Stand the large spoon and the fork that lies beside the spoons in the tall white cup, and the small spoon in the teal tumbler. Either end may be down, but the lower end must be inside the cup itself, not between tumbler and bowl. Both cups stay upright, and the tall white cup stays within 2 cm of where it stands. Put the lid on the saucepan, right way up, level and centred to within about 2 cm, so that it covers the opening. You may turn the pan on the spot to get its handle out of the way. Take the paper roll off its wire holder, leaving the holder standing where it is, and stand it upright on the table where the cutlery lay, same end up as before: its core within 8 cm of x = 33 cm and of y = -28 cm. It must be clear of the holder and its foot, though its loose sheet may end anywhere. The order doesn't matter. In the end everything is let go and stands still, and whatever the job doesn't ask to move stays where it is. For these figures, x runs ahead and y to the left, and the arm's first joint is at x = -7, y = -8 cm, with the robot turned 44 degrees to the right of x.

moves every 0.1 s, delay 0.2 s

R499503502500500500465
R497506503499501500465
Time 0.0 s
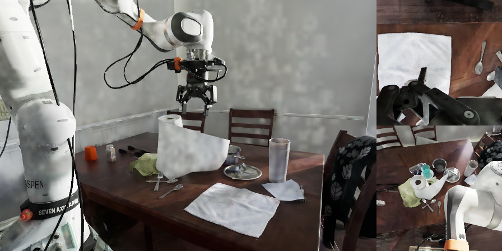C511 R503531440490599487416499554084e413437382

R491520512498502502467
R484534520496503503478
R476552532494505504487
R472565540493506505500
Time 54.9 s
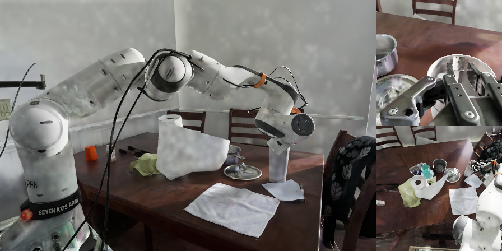C511 R603568491518539590598499481025e481497414

hold
hold
hold
hold
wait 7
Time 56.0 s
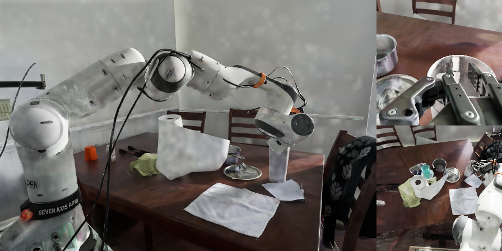C511 R603568492518539590598499481023e481497414

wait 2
R499498500
R499496499
R498484495
R497472491
R491459489499498498500
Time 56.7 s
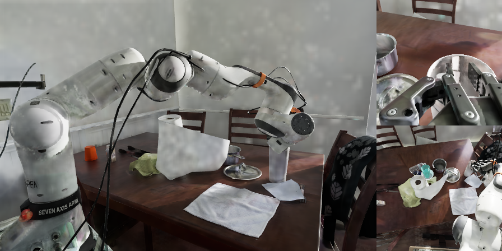C511 R603568491518540590598499481023e481496414

R484451488498497497500
R467455494495492493500
R452463501491487489500
R439474508488483485500
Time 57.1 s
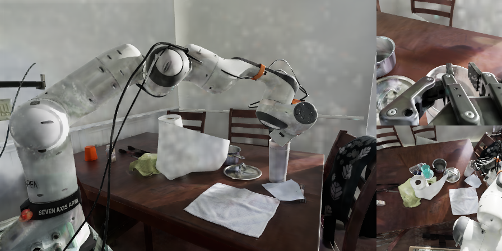C511 R604558489518542589598494483023e478490414

R431482513486480482500
R427486513485479481500
R427488512484479479500
R428488510484480479500
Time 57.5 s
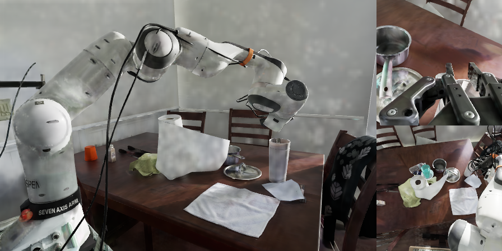C511 R590551495510553584597478503023e471478416

R429487509484480479500
R428487509484479479500
R428488508484479478500
R428488508484479478500
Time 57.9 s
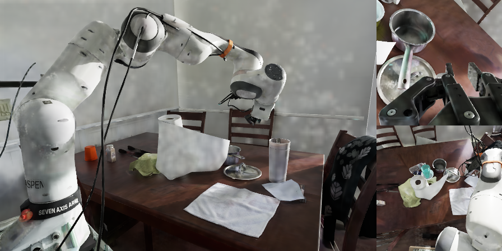C511 R574548502506566575588461527023e459467420

R428489507484478479500
R427489507484477479500
R427489507484477480500
R426489507485475482500
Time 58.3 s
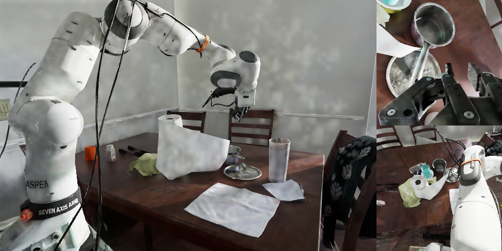C511 R559544507508576564573452548023e449459421

R424489508485473485500
R421489509486471489500
R419488509486469491500
R418487510486469493534
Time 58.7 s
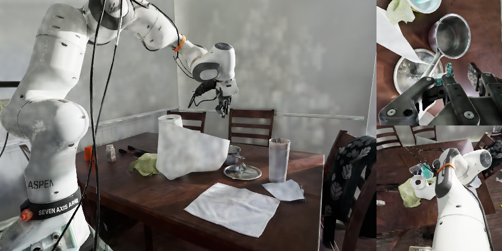C511 R538540515509586550547452574023e437452419

R417487510486468495534
R416487511486468497532
R415487512485468497522
R417487513485468497513
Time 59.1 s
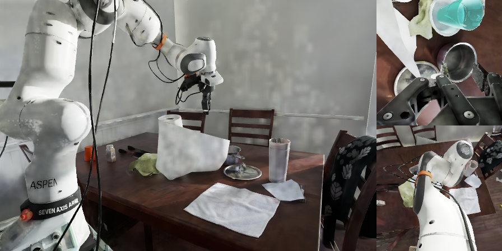C511 R517536522504592538518462591045e430448417

R420486514485468496500
R423487515485468496500
R425489514484467496500
R432497512484467496500
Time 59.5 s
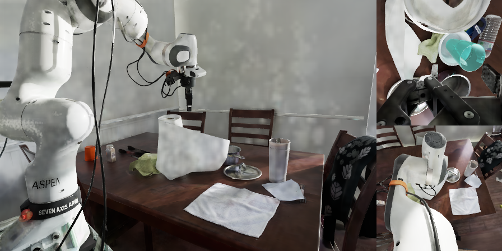C511 R497533528500597526493474596058e426447416

R439505511484467496500
R452514509485469496500
R461519508486472497500
R474517505489479498500
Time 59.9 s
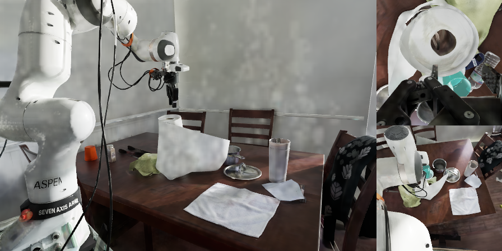C511 R476532533500599512464489593058e422447419

R483512502492485500500
R491506498495490501500
R494501496496492502500
R494499495497493502500
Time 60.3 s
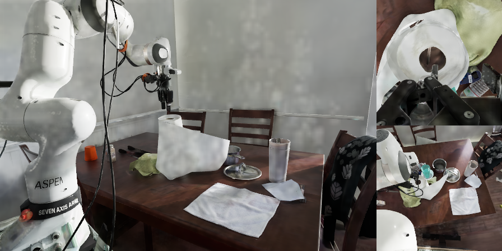C511 R469537536503600503449499586058e421450424

R494499494497494502500
R494500494497494502500
R494501494497495502500
R495501496498496502500
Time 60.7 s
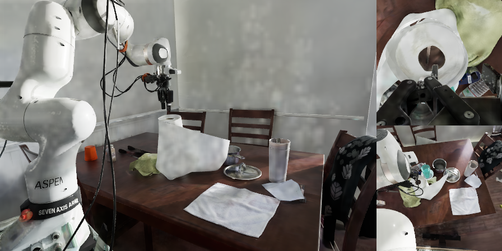C511 R469536536502600502447500585058e421450425

R497501498499497502500
R498501499
hold
hold
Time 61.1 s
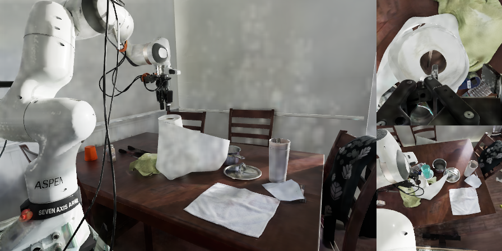C511 R468537535501600500444501583058e421450425

hold
hold
hold
R500505502
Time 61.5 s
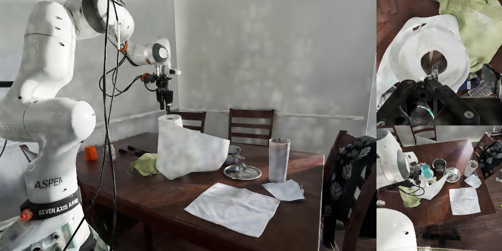C511 R468537535501600500444501583058e421451425

R501510502
R501519503
R502526504
R502530505
R501530505
R500525503
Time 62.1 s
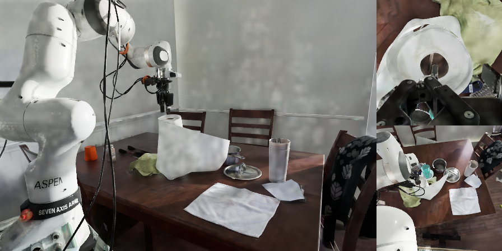C511 R468542535500600498444502583058e422452427

R500520502
R499512501503500499500
R499506500503500499500
R499503500503500500500
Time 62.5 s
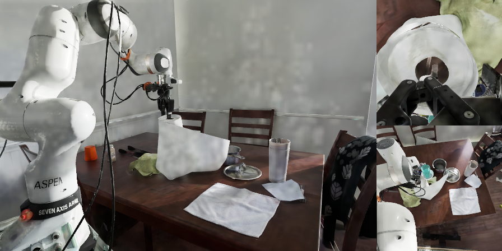C511 R468548536500600497444502583058e422453429

hold
R499504500
R499507500
R498508499502500500488
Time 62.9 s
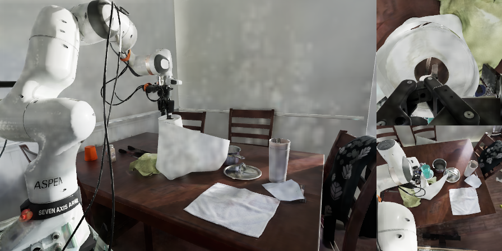C511 R469549536500600498444502583058e422454429

R498508499502500500488
R499506499502500500490
R499504499
R500503498
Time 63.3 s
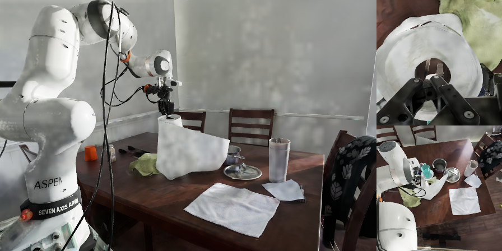C511 R469551536500600498444502583045e422454429

R501502496
R500502497502500500494
R499501497502500500494
R499501498502500500495
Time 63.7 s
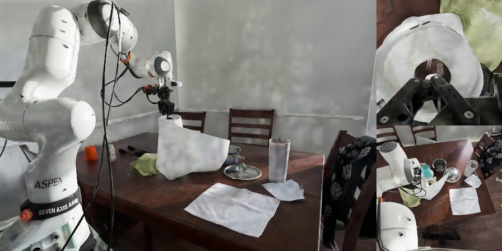C511 R469551536500600498444502583045e422454429

R498500498
R498500498
R498500498
R498499497
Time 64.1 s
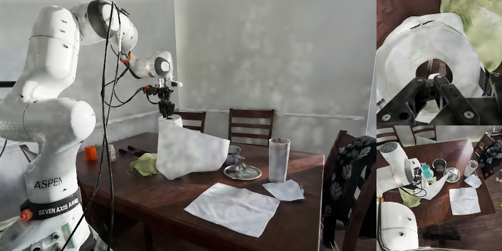C511 R469552536501600499444501583039e422454429

R497498497
R497497497
R498498498
R498498499500500500460
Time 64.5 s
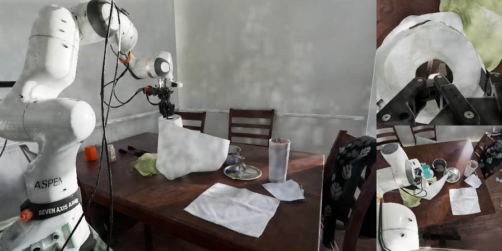C511 R469552535501600500444500583039e422453429

R499499500500500500460
R500500501500500500462
R500501501500500500470
R500501501500500500470
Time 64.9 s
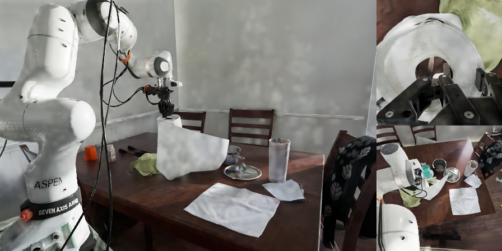C511 R469551535500600501444500583030e422452428

R500501501499500500470
hold
hold
R500499501
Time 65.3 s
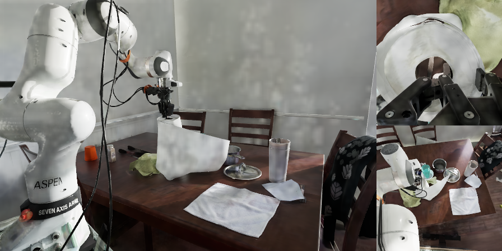C511 R468551535500600501444500583030e422452427

R500497501
R501488501
R501479501
R501465501
R502453501
R502444500
R504440500
R505440499
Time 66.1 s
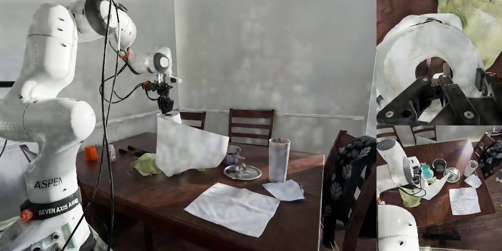C511 R468543536500600501443499582030e422451426

R507442499
R508444498
R508445497499501498490
R508445496499502497490
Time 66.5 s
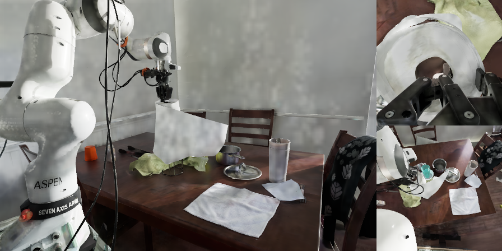C511 R467529536499600502443498582030e421450424

R508444495499502497490
R508443494499502497490
R508443494500502497490
R508444493500502496490
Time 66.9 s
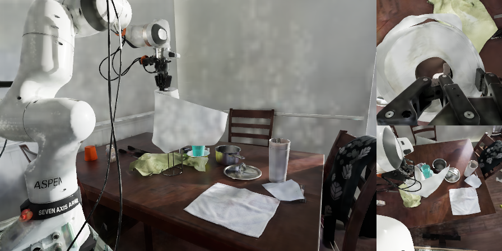C511 R466512536499600503442497582030e421449422

R508445492500503496490
R507445492500503496490
R507445492500503496490
R507447492499503497490
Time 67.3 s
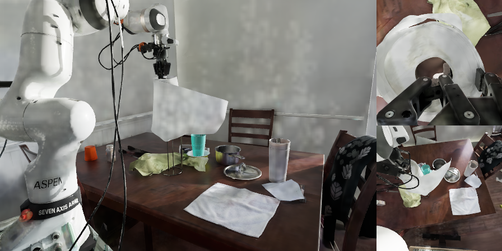C511 R466497535500600506442495581030e421448421

R507450492499503497490
R508462495499504497490
R509474499499504497490
R510488502499504497490
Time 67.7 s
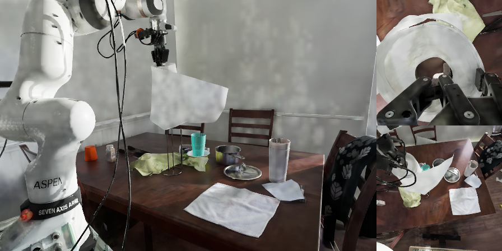C511 R465484532500600507441495581030e422448421

R510496503498504498490
R509499502498504498490
R509499501498503498490
R508497500498503498490
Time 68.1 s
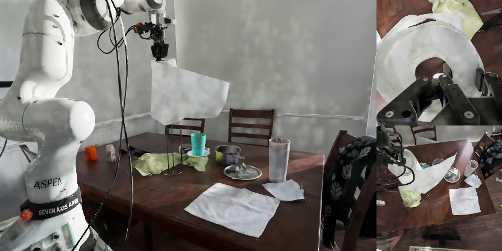C511 R466479532501600508442494581030e422449422

R508496500498503498490
R507496500498503498490
R505497501499502498490
R503497502
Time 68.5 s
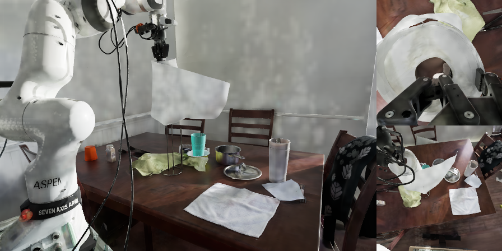C511 R467480532502600506443496582030e423450423

R500498501
hold
hold
hold
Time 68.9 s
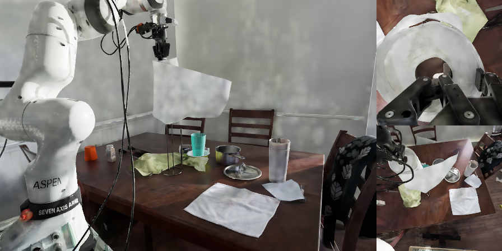C511 R468479533503600506444497583030e423451425

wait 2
R499501495
R498501492
R493501474499500501490
R487501457497500502490
R481505438497500503490
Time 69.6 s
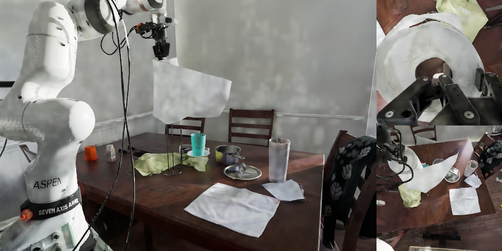C511 R468479532504600505444498583030e423450424

R475508424497500503490
R473527423498502503490
R473545427499503502490
R474567436501504501490
